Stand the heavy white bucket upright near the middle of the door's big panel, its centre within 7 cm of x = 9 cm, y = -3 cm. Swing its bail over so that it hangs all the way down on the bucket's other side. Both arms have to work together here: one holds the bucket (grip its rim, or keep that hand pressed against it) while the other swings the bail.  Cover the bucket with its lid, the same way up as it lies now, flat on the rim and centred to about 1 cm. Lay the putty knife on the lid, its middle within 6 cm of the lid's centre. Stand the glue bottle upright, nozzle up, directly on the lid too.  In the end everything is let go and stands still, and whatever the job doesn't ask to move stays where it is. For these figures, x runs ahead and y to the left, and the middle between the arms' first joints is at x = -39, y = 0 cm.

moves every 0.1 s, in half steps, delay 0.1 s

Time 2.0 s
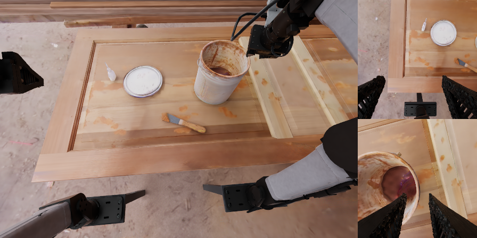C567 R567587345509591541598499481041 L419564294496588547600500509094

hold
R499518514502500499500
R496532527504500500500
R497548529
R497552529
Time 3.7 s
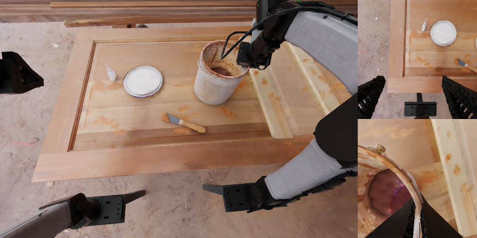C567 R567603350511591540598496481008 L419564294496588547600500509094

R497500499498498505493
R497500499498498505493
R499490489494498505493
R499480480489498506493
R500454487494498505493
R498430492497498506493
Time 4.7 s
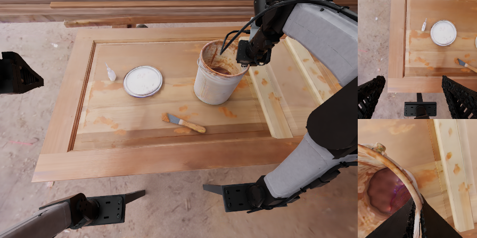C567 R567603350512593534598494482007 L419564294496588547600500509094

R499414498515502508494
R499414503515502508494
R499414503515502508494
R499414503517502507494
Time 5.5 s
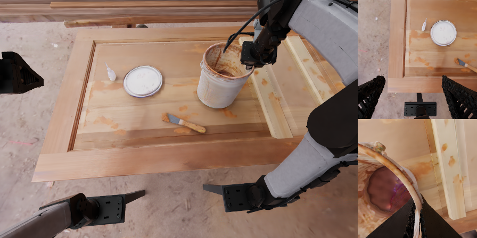C567 R570601345514596526598491481007 L419564294496588547600500509094

R479434538532498510494
R480442535530498509494
R485454531525498509494
R485468528520498508494
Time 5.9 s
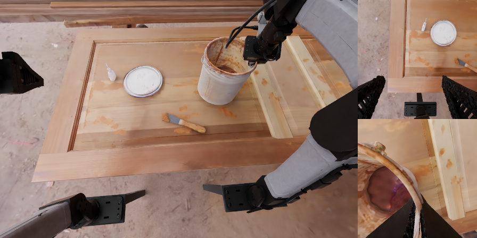C567 R569595346513594532598493481007 L419564294496588547600500509094

R489484526514498506494
R492496524511500503494
R497500520507500501494
R497500515
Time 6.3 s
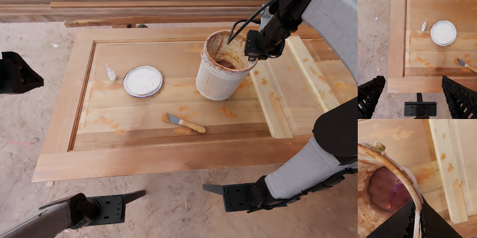C567 R568593348510593536598497481007 L419564294496588547600500509094

R498502513
R498504510
R499504507
R500504504
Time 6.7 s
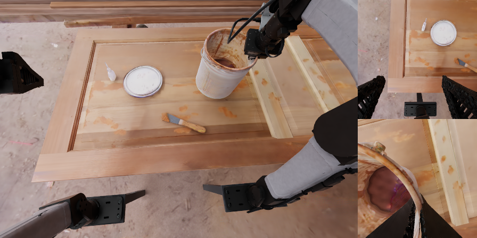C567 R568592349510592538598497481007 L419564294496588547600500509094

R500504504
R499506503
R501506502
R501506502
R502506504
R501506502
R503506501
R503506501
R503506501
R491506500
R480504501
R447504498500496500494
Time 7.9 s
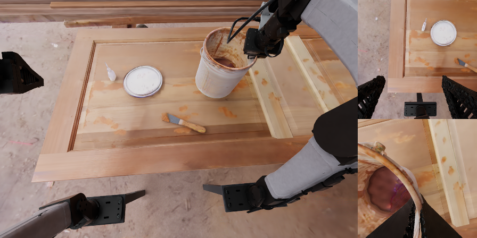C567 R567592349510592539598497481007 L419564294496588547600500509094

R418504498500492500494
R388504498501486502494
R372504497501482502494
R378502505504482503494
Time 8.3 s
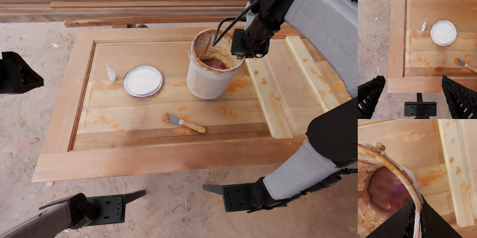C567 R555592348509591541599496488007 L419564294496588547600500509094

R395504510504486503494
R432518513503494501494
R459530517502498499494
R490542519
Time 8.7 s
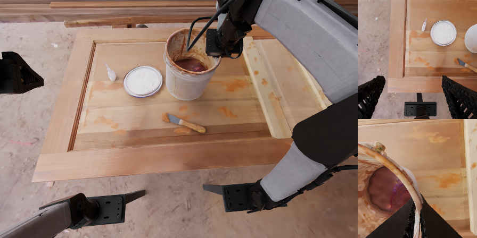C567 R535591347500590543600500500007 L419564294496588547600500509094

R504550520502506495494
R509560518501506493494
R512572514499506494494
R515572508495506494494
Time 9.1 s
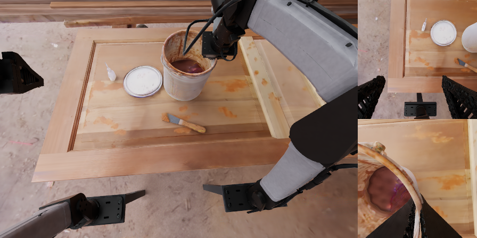C567 R533595349500590544600500500007 L419564294496588547600500509094

R516568501492506493494
R514554501495504494494
R511546503495504494494
R509540504495504496494
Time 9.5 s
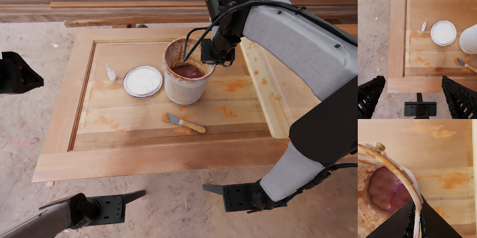C567 R534599348501591542600499500007 L419564294496588547600500509094

R508538503495504496494
R511538503495504496494
R511540503495504496494
R512540501494504497494
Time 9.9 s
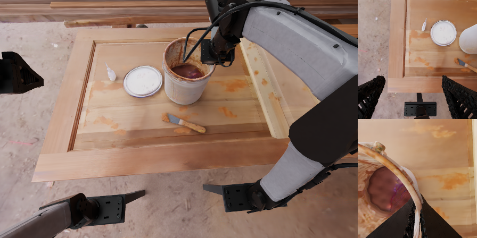C567 R534599348501591542600499500007 L419564294496588547600500509094

R512540501494504497494
R511540499494504497494
R509540500494504497494
R508536498494502497494
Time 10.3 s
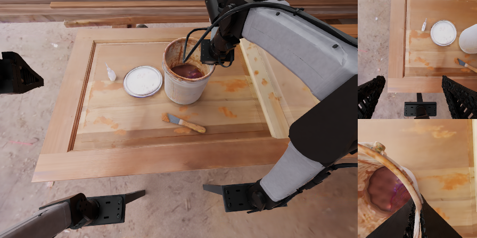C567 R534600348501591542600499500007 L419564294496588547600500509094

R508528498495502496494
R507516496
R507516496
R507516496
R507516496
R507516496
R507514496
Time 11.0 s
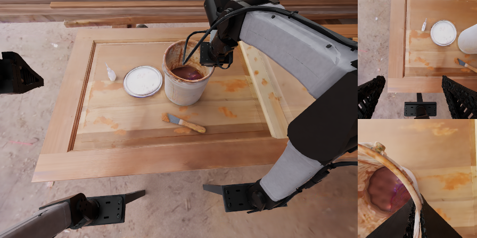C567 R534602348501591541600499499007 L419564294496588547600500510094

R505514497
R505514497
R504514495495500496494
R505512497
R505512497
R504512495
R504512495
R504512495
R504512495
R503512496
R503512496
R503512496
R503512496
R503510496
R503510496
R503510496
R503510496
R503510496
R503510496
R503510496
R503510496
R503508496
R503508496
R503508496496500497540
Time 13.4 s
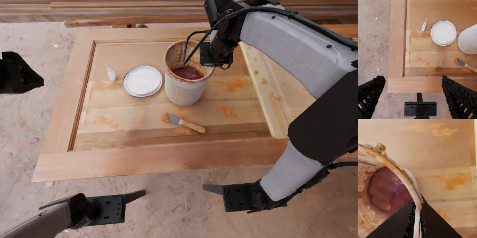C567 R534602349501591542600499499007 L419564294496588547600500510094

R503508496496500497540
R509510482491498496531 L509488538520484492460
R513506468487498493506 L517478575542470480460
R513484461490496494500 L557492599557464466460
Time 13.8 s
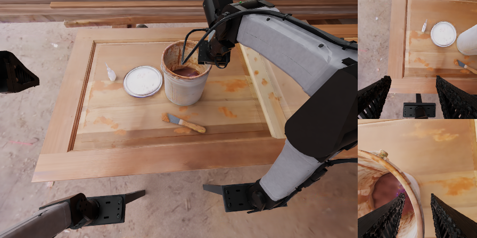C567 R532603352500589546600502498048 L419564296496587548599497513065

R512464455495496496500 L593500607564464455479
R509430452505496502500 L615504602567466442489
R505394450517494507500 L616498604569464434500
R499366464533494519540 L607492600567462426500
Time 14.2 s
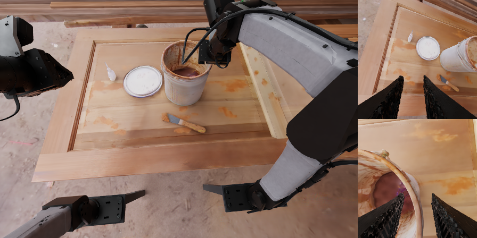C567 R533598351499588548600503498050 L438575308508575566593470523035

R490358485543494530540 L604486594566462420500
R503392519547494543525 L598474584563464415500
R522428545549494551506 L596464574562468411500
R550466557550490553500 L593452560559472406500
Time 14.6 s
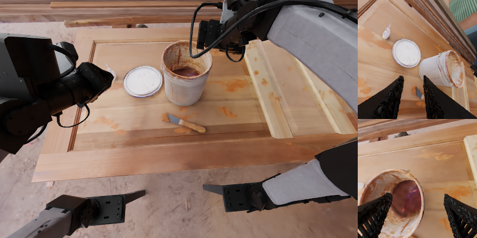C567 R533583351487575565599517501092 L454586316520560578576440527035

R557474561555482553500 L590448550555476403500
R548468545563466546500 L586454538548480402500
R537454532572454541500 L580460528543484401500
R528452506578442529500 L573458514537488399500
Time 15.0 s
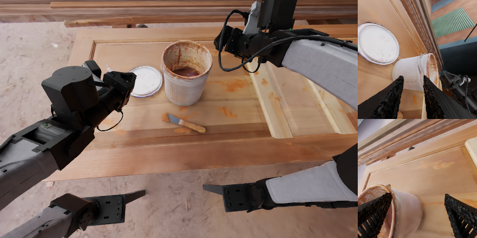C567 R550592361469556577591542506093 L472592320533534588538410520035

R519456485584434517500 L566454506534492396500
R505478454587426502500 L561462495527496402500
R495502435587422493500 L559474487520500408500
R476534411583420481500 L549490486512502428500
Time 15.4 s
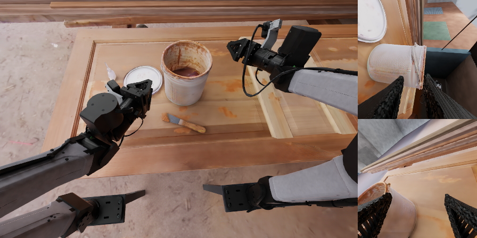C567 R558593359449528581582544537093 L482597319540518590504402518035

R462548393584420474500 L542498489506502443500
R439562381578424472500 L529484507510498459500
R425574375574428472500 L522474520512496471500
R414578389557438479500 L511464521514496479500
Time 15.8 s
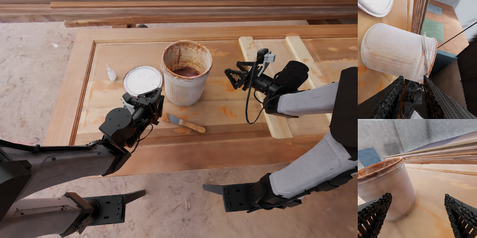C567 R555608347426510566566523571093 L490604317545512588483404522035

R411574404542448485500 L506452520514496484500
R417540437530462489500 L507448517515496485500
R428516459523472492500 L506454515514496488500
R456498476517482493500 L505456513513496491500
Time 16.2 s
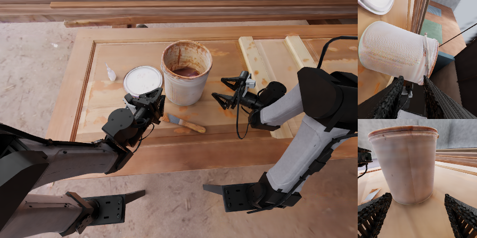C567 R544620336413505549550508586093 L490604318545510589479405521035

R477502483510490497500 L505458513513496491500
R490506485504492498500 L505466509511498492500
R491508487501494497500 L503480505506498495500
R491508487497494499500 L501492502
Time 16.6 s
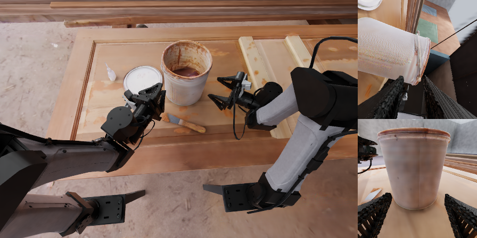C567 R541618335412503547547501588093 L491599320544503590475405516035

R491508487497494499500
R493510488497494499500
R494508489 L500504500
R495508491 L502504499
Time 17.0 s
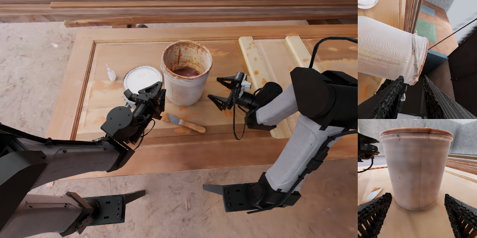C567 R540618334411503545545500589093 L491598320543502590474405515035

R496508493 L502504499
R498508496 L500504500
R500506500 L500504500
R501504502
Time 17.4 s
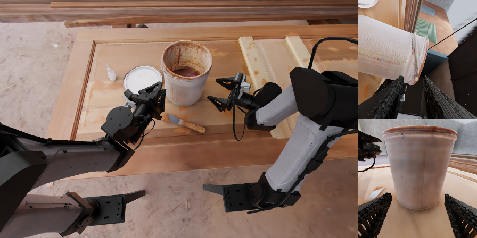C567 R539619333410503544544500590093 L491598320544502590474405515035

L500504500
hold
L500504500
hold
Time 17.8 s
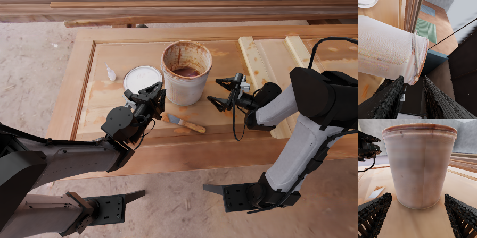C567 R539619333410504544544501590093 L491598320544502590474405515035

hold
R491500509498504501495 L506506511499502503500
R482502518497506499495 L512506523497504504500
R467500524 L519502535
R462500531500504500500 L522498542
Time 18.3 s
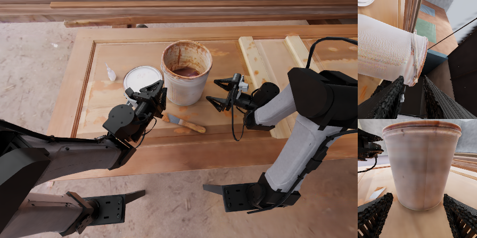C567 R537620333410504543543502590089 L492597322544502590474405514035

R469494535504506500500 L518504538497504504500
R477494537504506500500 L515512533496504505500
R483492532503508501500 L512520523496504505500
R485492528503506501500 L512518519496506505500
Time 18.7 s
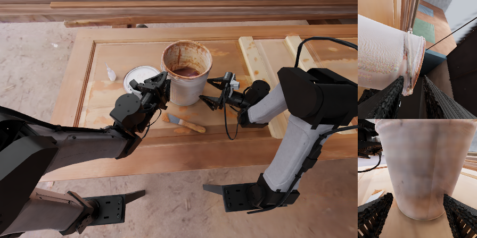C567 R531621335409505541541502591089 L495595329543500590473405513035

R492492523503506501500 L508512511497506504500
R492492520 L504510507497506504500
R493490517 L505510504497506504500
R492490515 L505510504497506504500
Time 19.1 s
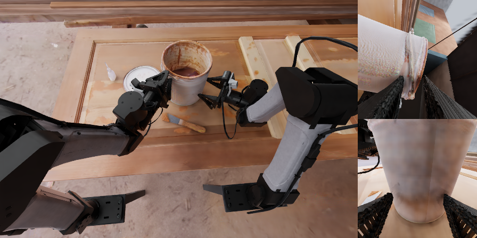C567 R530621336410505543543502590089 L496596330543501590473405514035

R492490515 L502510504507504526500
R494490514 L502510504515506551500
R495492512 L500504504527504572482
R495494507 L498498505531504585482
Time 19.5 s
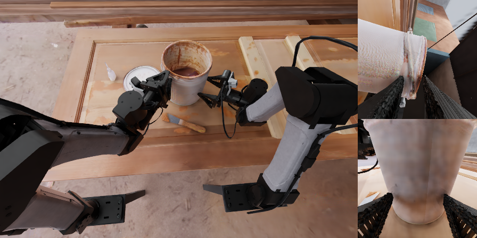C567 R530620338410505544544502590089 L496596330544502590483402510030

R495494503 L496484505540502597487
R496496502 L497480504543504606495
R496496500 L501470502548504613500
R496496500 L504460503552504615500
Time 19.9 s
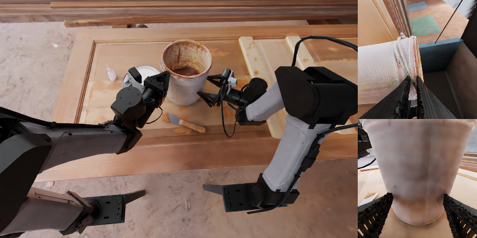C567 R530620338411504545545502589089 L495595331543505590532406490013

R497496499502498499495 L514450504556504615500
R497498499502498499495 L522442507559504616500
L532444506561504615500
R500498496 L546450496559508616500
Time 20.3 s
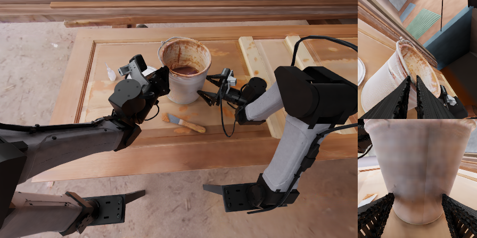C567 R529620339411504545545502589085 L493589334538505592575440472013

R504500495 L557460484557512617500
R504500495 L550470478557508617500
R504500495 L534480480556502615500
R504500495 L530484480558498614500
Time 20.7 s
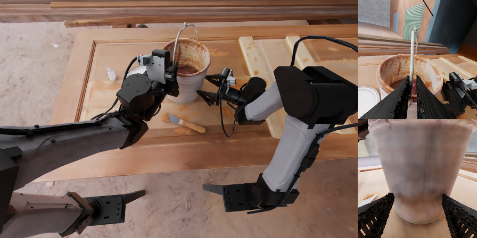C567 R529620339411504545545502589085 L502586333543503590590488457013

R504500495 L528486481560496613500
R504500495 L525488482561496612500
R503500496500500500495 L516500478561494611500
R503500496500500500495 L511508474561494608500
